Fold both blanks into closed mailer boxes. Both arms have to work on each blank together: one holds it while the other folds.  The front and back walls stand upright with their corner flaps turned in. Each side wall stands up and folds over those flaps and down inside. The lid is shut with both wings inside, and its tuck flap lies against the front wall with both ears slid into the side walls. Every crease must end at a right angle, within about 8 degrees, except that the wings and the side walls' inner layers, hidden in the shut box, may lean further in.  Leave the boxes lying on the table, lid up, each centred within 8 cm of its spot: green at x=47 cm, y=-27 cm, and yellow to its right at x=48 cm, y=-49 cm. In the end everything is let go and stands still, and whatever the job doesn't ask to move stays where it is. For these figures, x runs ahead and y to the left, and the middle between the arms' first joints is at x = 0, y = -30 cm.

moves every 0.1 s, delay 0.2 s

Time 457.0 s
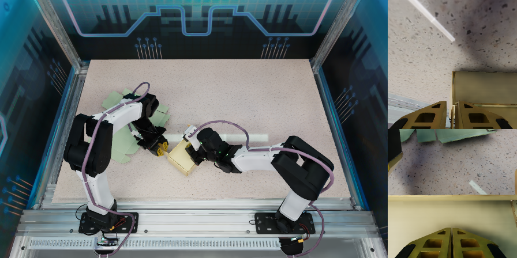C561 R496727357441563550565502576000 L472728349540587470560501580025

R502503499 L499502504
R502502499 L499502504
R502502499 L499502504
R502502499 L499502503
R502502499 L495495504502501501500
R502502499 L491488506501502501500
R502502500 L489482508
R502502500 L488477509501503501500
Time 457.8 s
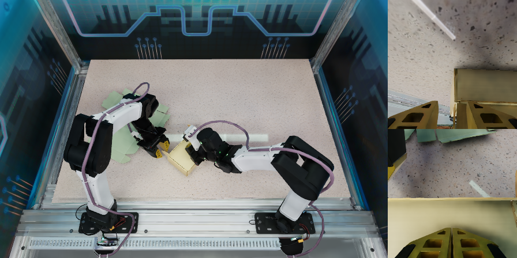C561 R496727357441563550565502576000 L471727350540587470559500580025

R502502500 L490485502500503502500
R502502499 L492493497499503502500
R502502499 L494498494498503502500
R502502500 L495499495499503502500
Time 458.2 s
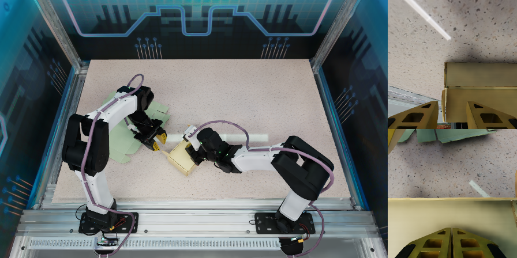C561 R496727357441563550565502576000 L470722354542587473559497581025

R502502500 L496499495499503502500
R502502500 L496499496499503502500
R502502499 L496499496499502502500
R502502499 L498499498
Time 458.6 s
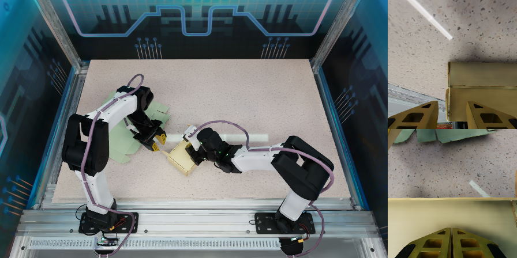C561 R496727357441563550565502576000 L469722353541587471560498580025

R502502499
R502502499
R502502500
R502502500
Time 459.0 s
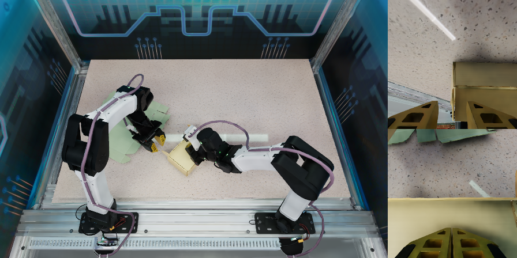C561 R496727357441563550565502576000 L468721353539587470561500580025

R502502499
R502502499
R502502499
R502502500 L503505500501502500500
R502502500 L505509500501503500500
R502502499 L507513500501504500500
R502502499 L509518499500504500500
R502502499 L508516499500504500500
R502502500 L505513500
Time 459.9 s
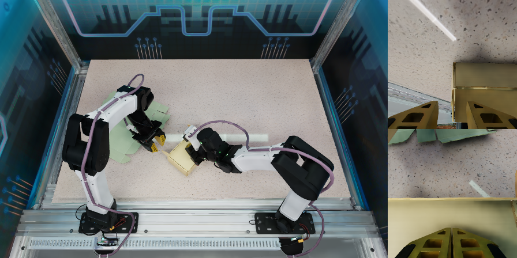C561 R496727357441563550565502576000 L469722353538587470562500579025

R502502499 L503510500
R502502499 L502509500
R502502500 L502509500
R502502500 L502509500
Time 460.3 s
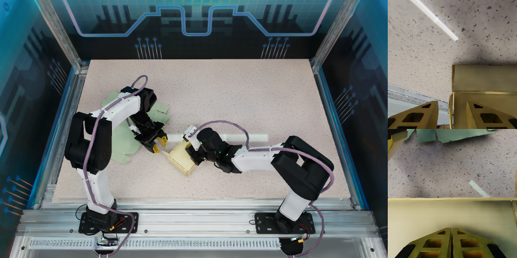C561 R496727357441563550565502576000 L470724352538587469563501578025

R502502499 L502508499
R502502499 L501507498
R502502500 L500504498
R502502499
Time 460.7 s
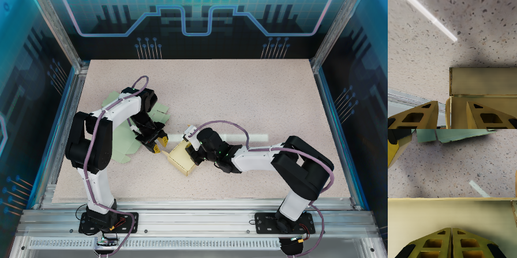C561 R496727357441563550565502576000 L470725353538587469564500577025

R502502499
R502502499
R502502500
R502502500
R502502500
R502503499 L500500499500500500495
R502502500 L500500499500500500495
R502502499 L500499499500500500490
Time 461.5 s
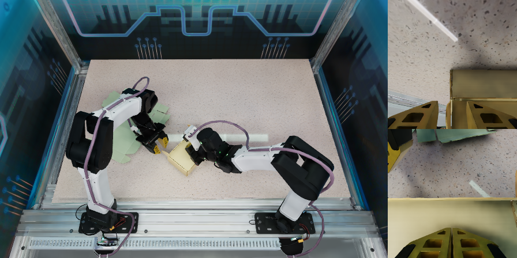C561 R496727357441563550565502576000 L470726353538587469564500577024

R502502499 L500499501500500500490
R502502499 L500499501501500500492
R502502500
R502502500
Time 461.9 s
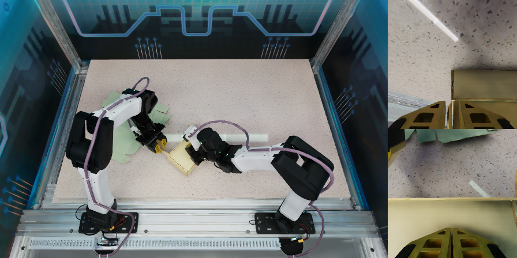C561 R496727357441563550565502576000 L470726352538587469564500577010

R502502499
R502502499
R502502500
R502502500
R502502499
R502502499
R502502500
R502502500
R502502500
R502502500
R502502499
R502502500
R502502500
R502502499
R502502499
R502502500
R502503500
R502502499
R502502499
R502502500
R502503500
R502502500
R502502499
R502502499 L500499499500502500495
R502502500 L500499499500505500495
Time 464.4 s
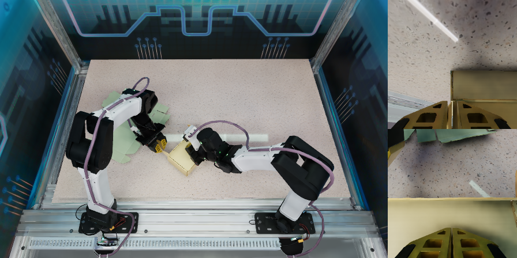C561 R496727357441563550565502576000 L470726353537587469564500577009

R502502500 L500499500500504499500
R502502499 L500499500500503500500
R502502499
R502502500
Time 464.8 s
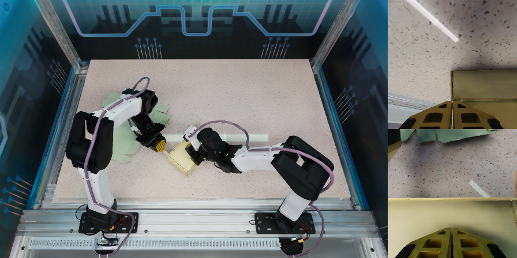C561 R496727357441563550565502576000 L470726353537587469565499576001

R502503500
R502502500
R502502500
R502503499
R502502500
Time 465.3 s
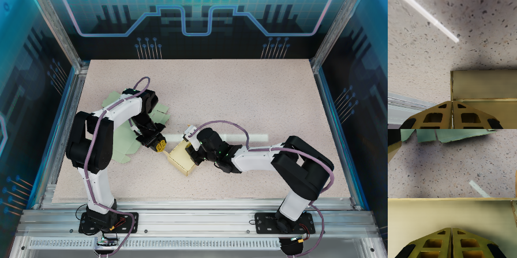C561 R496727357441563550565502576000 L470726353537588469567498574001

R502502500
R502502499
R502502499
R502502500
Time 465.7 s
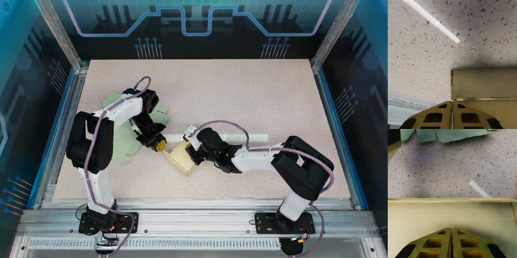C561 R496727357441563550565502576000 L470726352536588469567498574001

R502502500 L501503500
R502502499 L501504500
R502502500 L501504500
R502502500 L501503500
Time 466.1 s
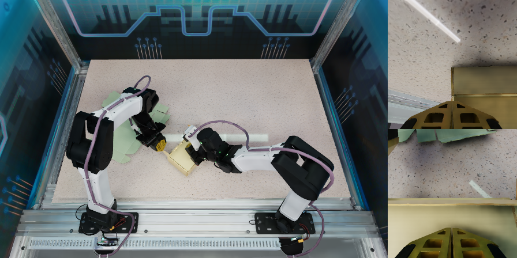C561 R496727357441563550565502576000 L470725352536588468567499574000

R502502499 L501503500
R502502500 L501502500
R502502499
R502502500 L501502500499500499524
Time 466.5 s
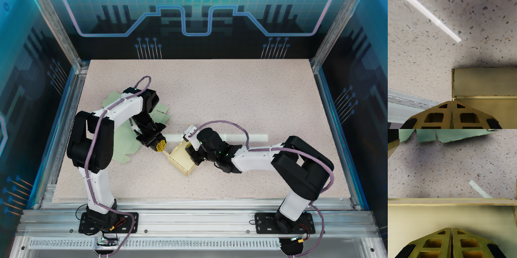C561 R496727357441563550565502576000 L470725352536588468567500574000

R502502500 L501502500499500499524
R502502499 L501501500500500499513
R502502499
R502502500
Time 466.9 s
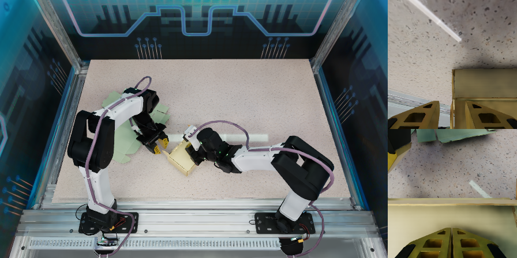C561 R496727357441563550565502576000 L470726352536587467567501574023

R502502500
R502502500
R502502500
R502502500
R502502499
R502502499
R502502500 L500499498
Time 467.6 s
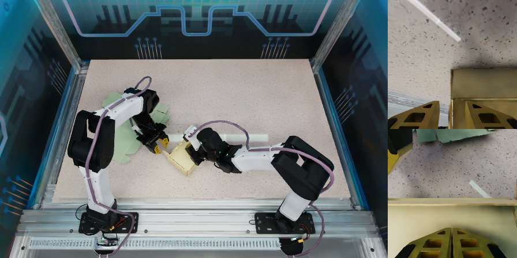C561 R496727357441563550565502576000 L471726352536587467567500574023

R502502500 L497491501500498500500
R502502499 L494484504500496500500
R502502499 L495484505500497500500
R502502500 L496484504
R502502499 L499485503
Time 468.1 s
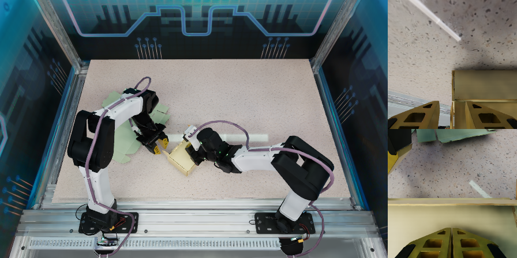C561 R496727357441563550565502576000 L470726352537587467566500575023

R502502500 L499487502
R502502500 L499487502
R502502499 L499487502
R502502500 L499489502
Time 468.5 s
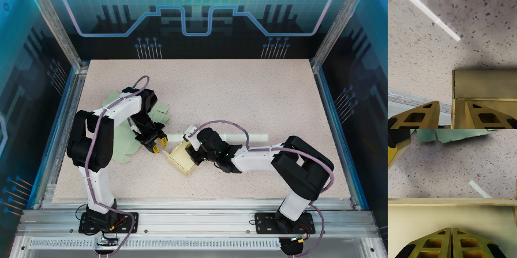C561 R496727357441563550565502576000 L469725353537587467566501575023

R502502499 L499492500
R502502499 L499496500
R502502500
R502502500
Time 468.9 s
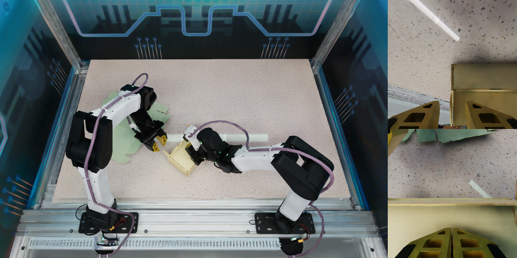C561 R496727357441563550565502576000 L469723353537587468566500576023

R502502499
R502502500
R502502500
R502502499
R502502499 L503506500501500500500
R502502500 L506511498502499499500
R502502500 L509516496
R502502500 L510520492501500500500
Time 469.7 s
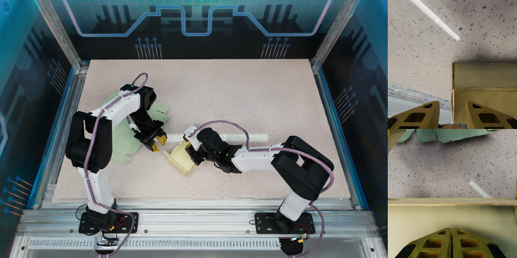C561 R496727357441563550565502576000 L469722353537587468565500576023

R502502500 L509517493
R502502499 L507512495
R502502499 L505509497500501500495
R502502500 L503509496500501500495
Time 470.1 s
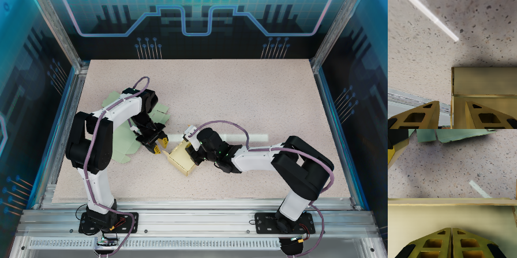C561 R496727357441563550565502576000 L471725352537587469565500576023

R502502500 L503509496500501500490
R502502500 L503509496500501500490
R502502500 L503507496500501500492
R502502500 L502505498500500500495
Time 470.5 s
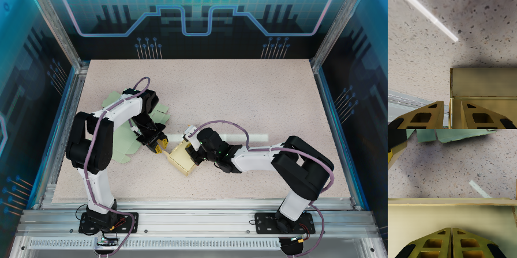C561 R496727357441563550565502576000 L471726352537587469565500576010

R502502499 L501503500500500500495
R502503499
R502502500
R502502500
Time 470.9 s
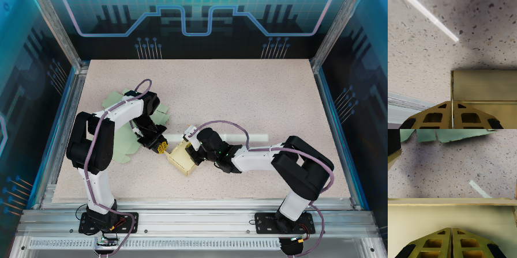C561 R496727357441563550565502576000 L471727351537587469565499576001

R502502500
R502502500
R502502500
R502502500
R502502500
R502502500
R502502499
R502502499
R502502500
R502502500
R502502500
R502502500
R502502499
R502502499
R502502500
R502502500
R502502500
R502502500
R502502500 L500500500500500500523
R502502500 L500500500500500500523
R502502500 L500500499499500500514
R502502500 L499500497
R502502500 L499500497
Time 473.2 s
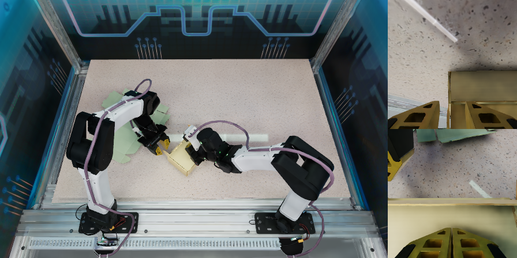C561 R496727357441563550565502576000 L472727352538588470565498576023

R502502499 L499500497
R502502500 L499500497
R502502500 L499500497
R502502500 L499500497
R502502499 L499500497
R502502500 L499500497
R502502500 L498500497
R502502500 L496494499
R502502500 L493489501499499501500
R502502500 L492485505
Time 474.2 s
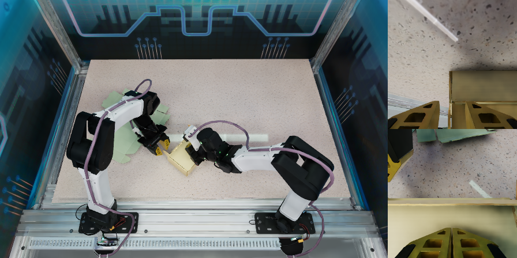C561 R496727357441563550565502576000 L472727351537587469565499576023

R502502500 L492481510501498500500
R502502499 L494483513503498499500
R502502500 L495488511504499499500
R502502500 L497492507503500499500
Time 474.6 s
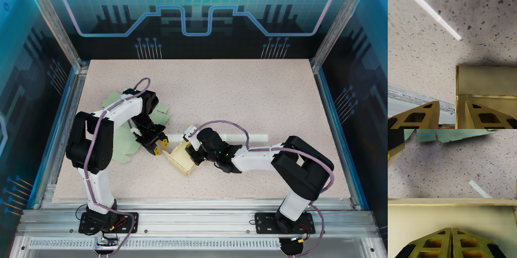C561 R496727357441563550565502576000 L470724351537587467563502577023

R502502500 L499493507504501499500
R502502500 L499493508504501499500
R502502500 L499493508504501499500
R502502500 L499493508504501499500
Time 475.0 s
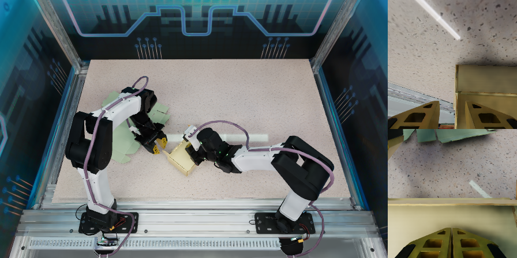C561 R496727357441563550565502576000 L470724351537587467563503577023

R502502500 L499495505
R502502500 L499497502
R502502500 L499498501
R502502500 L499498501
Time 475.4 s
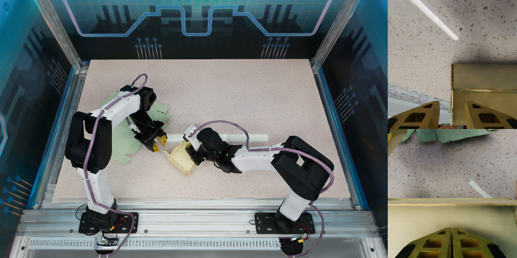C561 R496727357441563550565502576000 L469723353538587468564500577023

R502502500 L499498501
R502502500 L499498501
R502502500 L500498501
R502502500 L500498501
R502502499
R502502500
R508504497487499503500 L499484508511497504495
R515506495474497506500 L498469515522495507495
R520505498466496510500 L510470515530493509490
R524504502464498510500 L524481514533492510490
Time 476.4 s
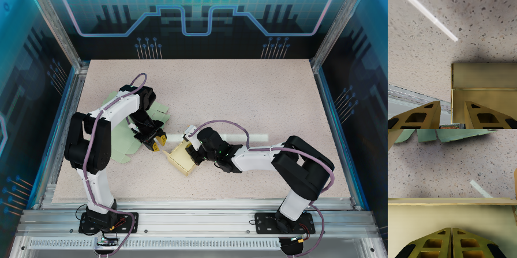C561 R496727357438565543563509577000 L468719354536590475563496578019

R520503504475501506500 L533499507530492510492
R511503505487503502500 L534510506527490511495
R504504504495503500500 L529514508522489510495
R503505506498503499500 L528512510518489508500
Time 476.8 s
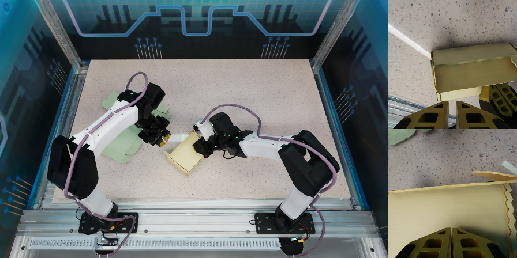C561 R502726358431569523559535573000 L477711352528596503564479574003

R503505506498503500500 L527512510514490507500
R503505505498503499500 L527514507512491506500
R503505505499503499500 L520514507508493504500
R503505506499504499500 L514514511506495502500
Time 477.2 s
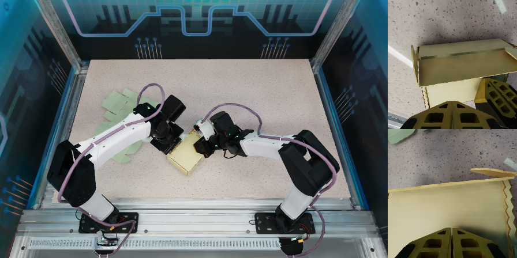C561 R502726358431569523559535573000 L484712351521597516563475573000

R503505506499504499500 L509520514505495501500
R503505506499504499500 L509525513505496500500
R503505506499503499500 L507532511503497500500
R503505506499503499500 L504538508502497501500
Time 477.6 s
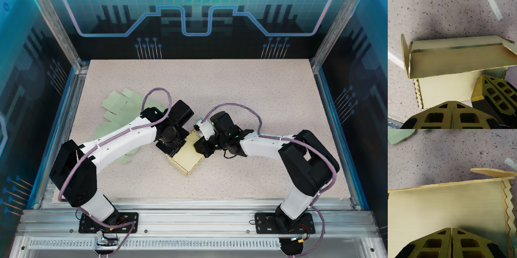C561 R502726358431569523559535573000 L488713351519596521562472574000

R503505506499503499500 L504533507501498502500
R503505506499503499500 L505525507
R503505506499503499500 L499517513502499501500
R503505506499504499500 L492515517
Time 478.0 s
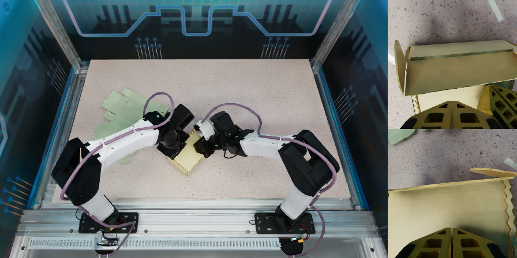C561 R502726358431569523559535573000 L487719351518596520562473574000

R503505506499503499500 L487515520500501498500
R503505506499503499500 L484515522498503495500
R503505506499503499500 L486518519495505492500
R503505506499503499500 L490520515494507490500
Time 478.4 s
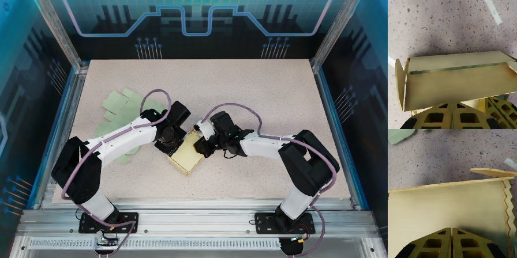C561 R502726358431569523559535573000 L482719356518596521560473576000

R503505506499503499500 L495524512493507490500
R503505506499504499500 L496528510493507491500
R503505505499503499500 L501527506495506493500
R503505506499503499500 L504522503497504495500
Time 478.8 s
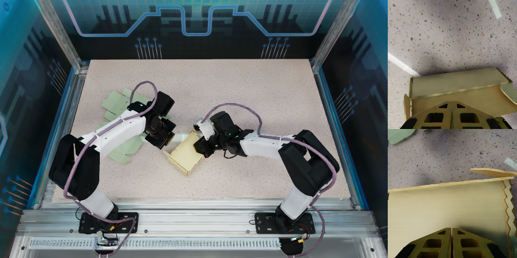C561 R502726358431569523559535573000 L477720360525596516559472576000

R503505506499503499500 L508518501499504497500
R503505506499503499500 L508516502499503497500
R503505506499503499500 L507517502499502498500
R503505506499503499500 L506517502
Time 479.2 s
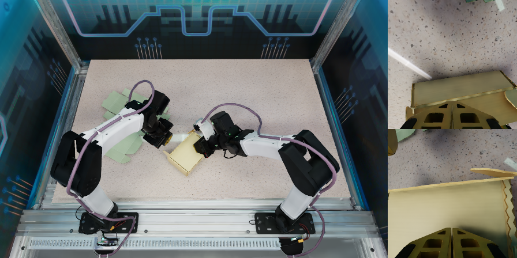C561 R502726358431569523559535573000 L476722361528595512560473575000

R503505506499503499500 L505515502
R503505506499503499500 L504508502
R503505506499503499500 L504502503
R503505506499503499500 L503499502
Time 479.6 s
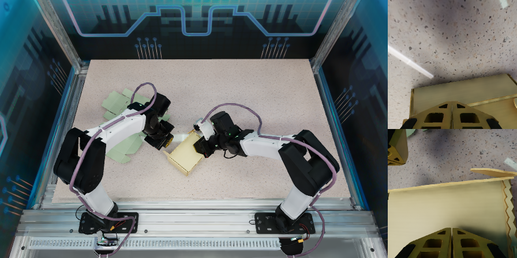C561 R502726358431569523559535573000 L477726361529595510560474575000

R503505506499503499500
R503505506499503499500
R503505506499503499500
R503505506499503499500
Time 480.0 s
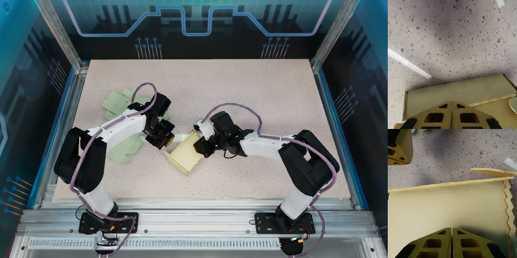C561 R502726358431569523559536573000 L477726362530595512560472575000

R503505506499503499500
R503505506499503499500
R503501505500504498500 L497499502491502498530
R503496504501505498500 L494498504482505496530
R502491505502505497500 L494495512478505494517
R503485507504506497500 L494489515477505493500
R495485505510506495500 L503489513479505493520
R487484504517507495500 L512492511480504495520
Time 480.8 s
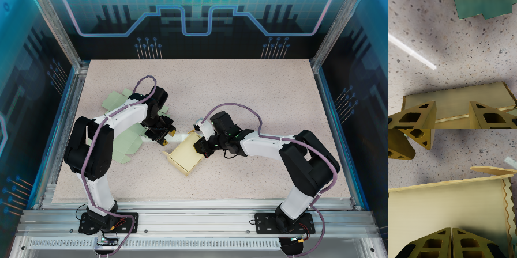C561 R502726357432570522560536572000 L476727367533594498561480577029

R480483502521506495500 L518495508480503496510
R476482501523505496500 L519495508480502497500
R471483503524504496500 L519495510481501497500
R467484505525503496500 L518495511481501497500
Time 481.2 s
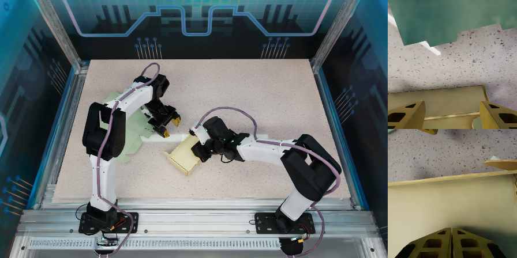C561 R500726353442575532565519574000 L481728377538590481562490578048

R472485507519502500500 L511495503485501498500
R476485510513501504500 L504495494489501499500
R479485514508501507500 L499492484491500500500
R477484515507500508500 L499491487493500500500
